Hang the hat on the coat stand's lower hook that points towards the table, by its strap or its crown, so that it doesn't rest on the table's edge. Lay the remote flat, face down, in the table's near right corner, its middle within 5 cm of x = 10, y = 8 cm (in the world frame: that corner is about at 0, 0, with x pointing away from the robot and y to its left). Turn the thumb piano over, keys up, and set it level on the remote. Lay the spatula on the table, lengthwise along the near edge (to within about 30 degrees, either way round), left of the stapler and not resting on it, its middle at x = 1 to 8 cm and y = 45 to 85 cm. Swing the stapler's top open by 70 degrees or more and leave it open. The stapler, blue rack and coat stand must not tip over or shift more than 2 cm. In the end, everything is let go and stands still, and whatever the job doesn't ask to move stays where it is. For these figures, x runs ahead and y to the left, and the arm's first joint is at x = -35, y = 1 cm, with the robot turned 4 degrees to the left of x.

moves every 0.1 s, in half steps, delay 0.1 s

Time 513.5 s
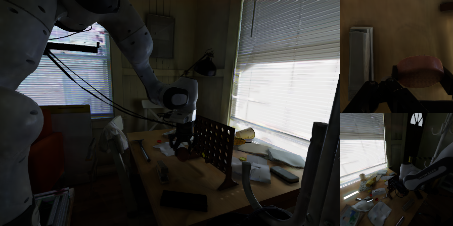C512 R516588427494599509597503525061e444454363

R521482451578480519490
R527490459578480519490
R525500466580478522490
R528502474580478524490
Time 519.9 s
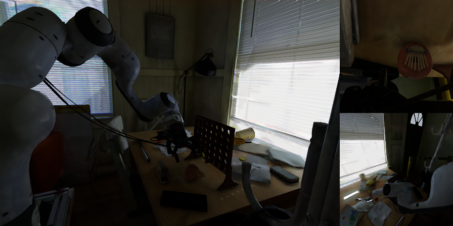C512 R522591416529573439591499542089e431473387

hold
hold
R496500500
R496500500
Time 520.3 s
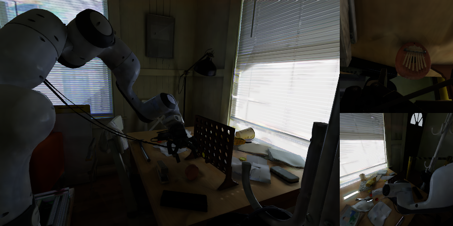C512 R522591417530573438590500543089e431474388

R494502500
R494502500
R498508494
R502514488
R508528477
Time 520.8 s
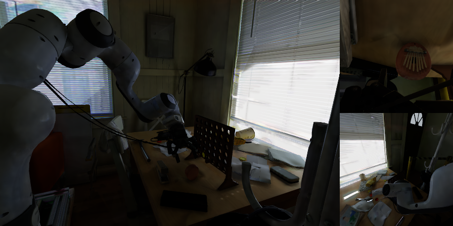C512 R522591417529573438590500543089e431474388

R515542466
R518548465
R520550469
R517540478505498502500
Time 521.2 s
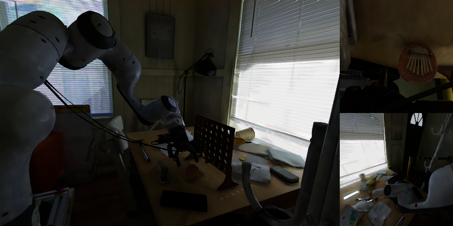C512 R523595413528572437591501542089e432475389

R514532486507498502500
R509522494507498502500
R506516498507498502500
R504514499506498500493
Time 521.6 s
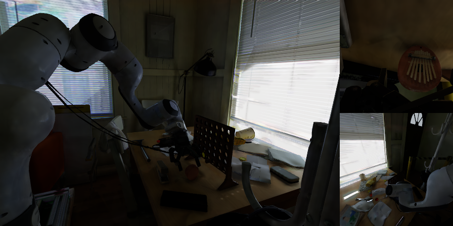C512 R525598410528572437591501542089e433477389

R504514500506498500493
R504514499506498500492
R504514499506498500500
R503512497504498500460
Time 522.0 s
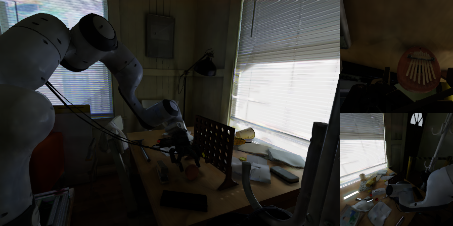C512 R525598410529572437591501542079e433477389

R501508497504500500460
R500502500503500501460
R498500501503500501460
R494496502501500502460
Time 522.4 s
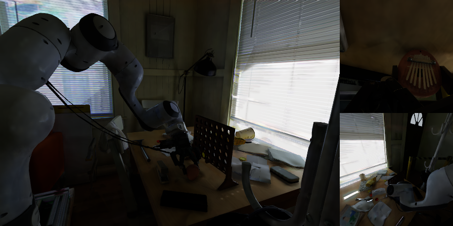C512 R526599410529573439590500543061e433477389

R494496502501500502460
R494496502501500502460
R494496502
R494496502
R494496502
R494496502
R494496502
R496496501
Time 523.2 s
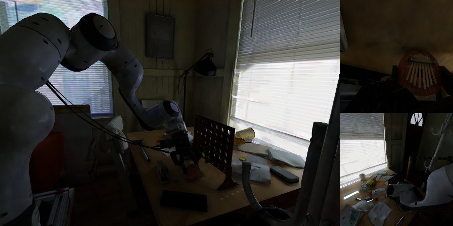C512 R525599410529574439590500543061e433476389

hold
hold
hold
hold
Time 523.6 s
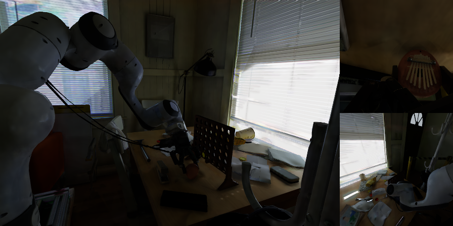C512 R525599410529574439590500543061e433476388

hold
R499488498
R499476498
R499446498
R499418496500500500490
R498412484506494510490
R496414474514488518490
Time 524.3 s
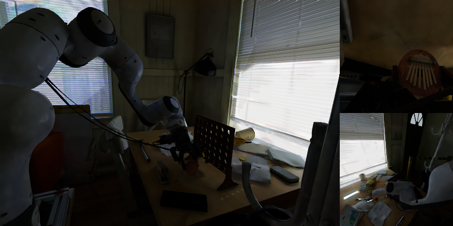C512 R525594411527575440590501543061e434472386

R489438455524478534490
R484464444535472544490
R479486437542468552490
R475498437548466556490
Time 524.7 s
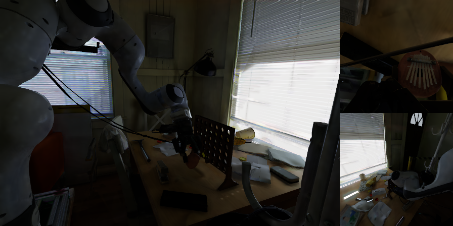C512 R524585406519585451584511552061e436460375

R472500440549466558490
R472500445551464557490
R473500448551464557490
R476502451550464556490
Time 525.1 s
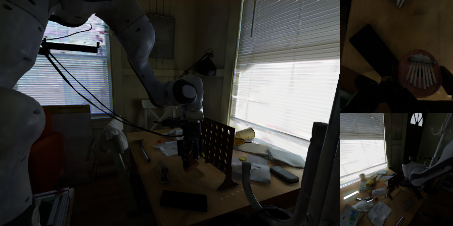C512 R521585396495597474569522569061e443451360

R478504449547464554490
R475504448544464558490
R477504447542464558490
R483504451542466558490
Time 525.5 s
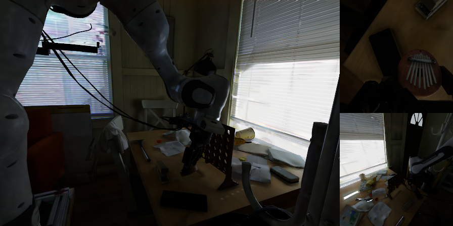C512 R517584388469595496548519586061e450449350

R490508452542466558490
R496516452541466561490
R500532457535468555490
R505548464531472550490
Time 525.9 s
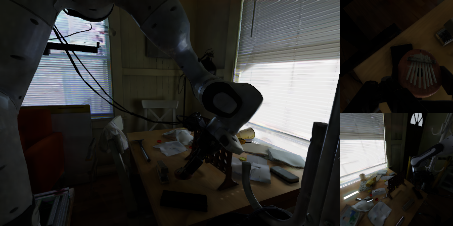C512 R512581379442581510527507596061e459453347

R509574479518480534490
R512594491507488523490
R510590498499492513490
R509576501495496509490
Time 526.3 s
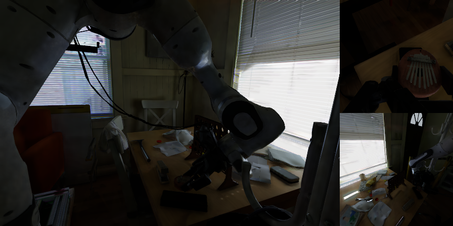C512 R512589375429569514517498598061e471463347

R511554500494498507490
R512540497493500503490
R513528495493502503490
R513522495493502503490
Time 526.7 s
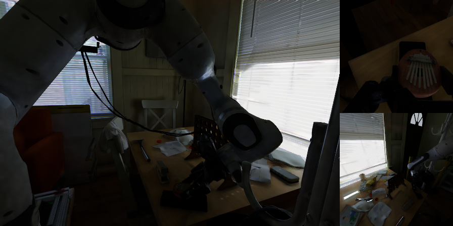C512 R511595376427568513515498599061e474468350

R512522493493502503490
R510522494493502503490
R508522493493502503490
R508522493493502503490
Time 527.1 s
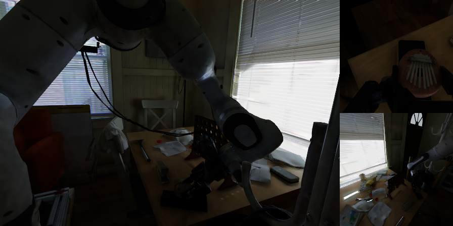C512 R512595376428568513515498599061e475469350

R508520493493502503490
R506514493493502503490
R505506496494502502490
R503498497
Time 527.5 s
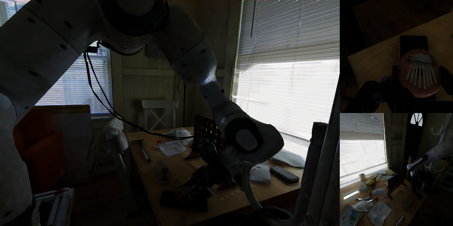C512 R513598376427567512515499599061e476471350

R501494497
R499492498
R497494499
R496496500
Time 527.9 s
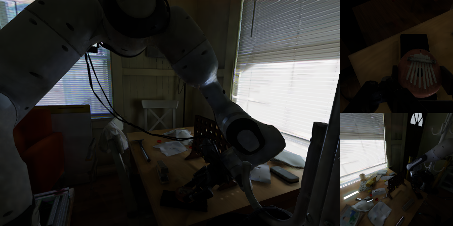C512 R513598375427567511516501599061e477472351

R496496500
R496496500
R496496500
R496496500
R496496500
R495498498
R495498498
R494500496
R497500497
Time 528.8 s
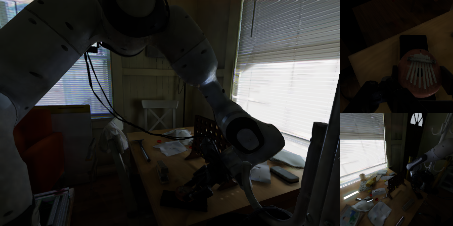C512 R513597376427567511516501599061e476471351

hold
hold
hold
hold
R502502499499500498528
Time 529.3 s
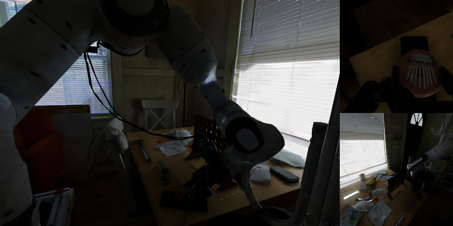C512 R513597375426567511516501599061e476471351

R502502499499500498528
R502502499499500498528
R502504499499500498520
R502504499499500498511
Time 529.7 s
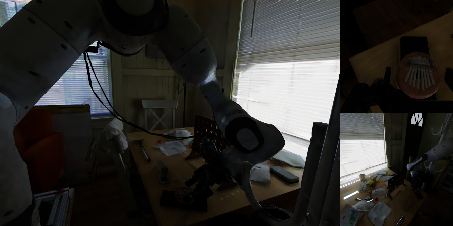C512 R513597375426567511516501599082e476471351

R502504499
R502494499
R502482499
R501454502499502498500
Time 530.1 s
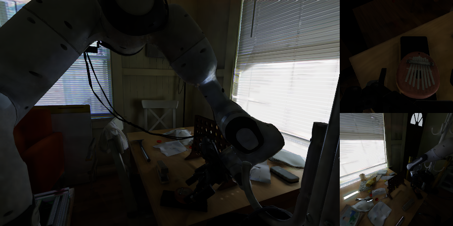C512 R513597375427567511516501599089e476470350

R497430503497506499500
R486428519494524496500
R473434530491540493500
R461452548489560487500
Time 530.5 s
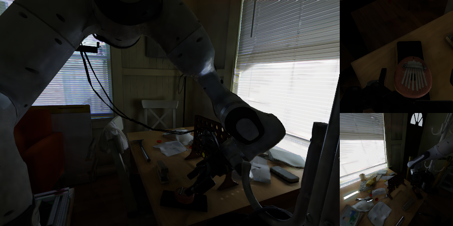C512 R514590377429569514522503598089e472465349

R454468559487572484500
R448478566486580482500
R446478564486582482500
R446478564486584482500
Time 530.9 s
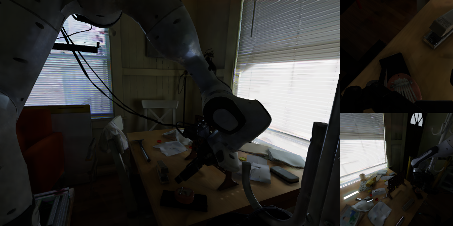C512 R509586385443577529553507585089e461454346

R447474562486584482500
R449474561486584482500
R451472560486584482500
R454476557487576484500
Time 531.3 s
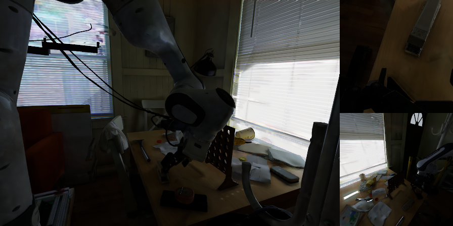C512 R503585394467585541583506556089e446444341

R459480555490566485500
R469494547494546491500
R479506540498530494500
R494512528501516497500
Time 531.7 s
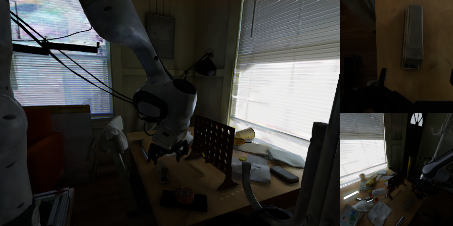C512 R497583402486590542596502529089e436440337

R504514522502510499500
R509510518502506499500
R510508515
R510508515
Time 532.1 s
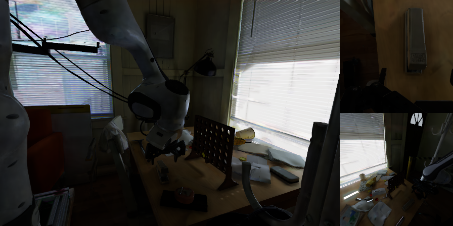C512 R495584403488590543597501524089e435440338

R510506515
R510506515
R508506516
R510506515
R511504513
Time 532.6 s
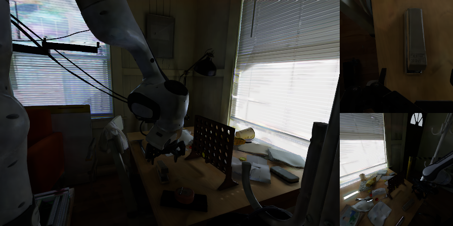C512 R495585403489590543597501523089e435440338

R512504508
R509502505
R504500500
hold
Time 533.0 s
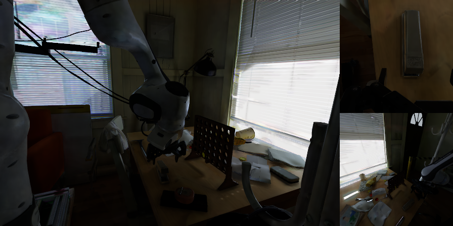C512 R496585405489590543597501523089e437441340

hold
hold
hold
hold
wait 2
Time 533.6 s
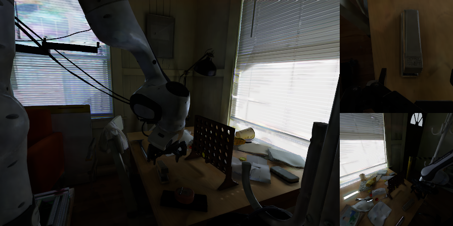C512 R497586405489590543597500523089e437441340

R498496501
R496496501
R496496501
R496508506501500502490
R494520513501500502490
R492542524501500502475
R492564533500500500482
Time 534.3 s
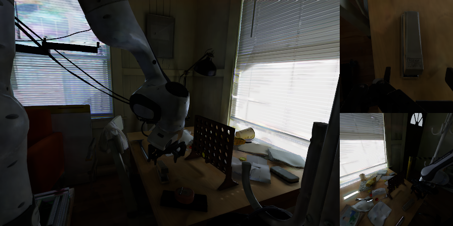C512 R496586406489589544597500523077e437441341

R498572533498500501486
R503572529496500500495
R510560520
R512546515
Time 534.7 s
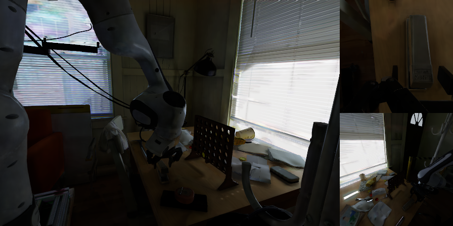C512 R493593410488588545597502523060e440444347

R513530510497500497495
R511520506497500497495
R510514505497500497491
R510512503497500497494
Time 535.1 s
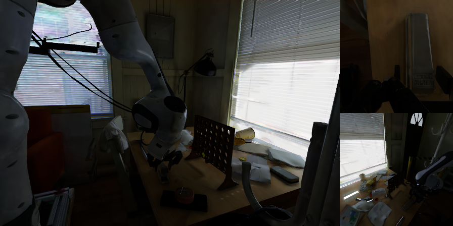C512 R494596411488589545597502523054e442446350

R509514501497500497491
R506514500497500497495
R506514500497502497460
R503510501497502499460
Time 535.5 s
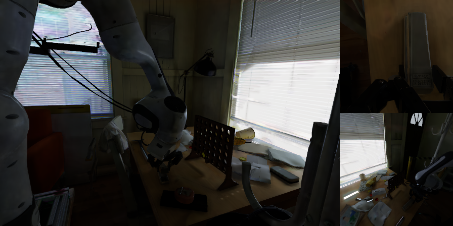C512 R494597411488589544597501523042e443446351

R501506502497500499460
R499502503498500501468
R499502503498500501468
R498504501498500501468
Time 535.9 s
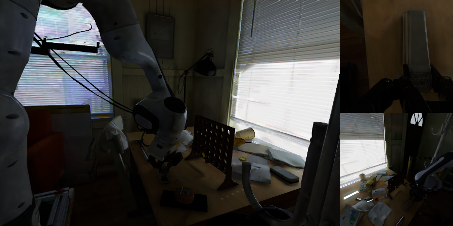C512 R495597412489589544597501523033e443447352

hold
R499504498
R499504498
R499504496
R499504496
R499504496
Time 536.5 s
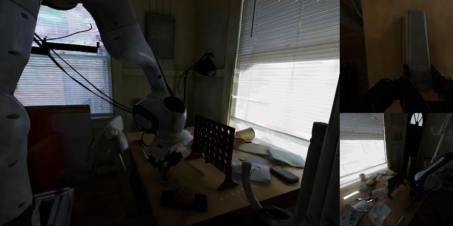C512 R495597412489589544597500523033e443447352

R499502496
hold
hold
hold
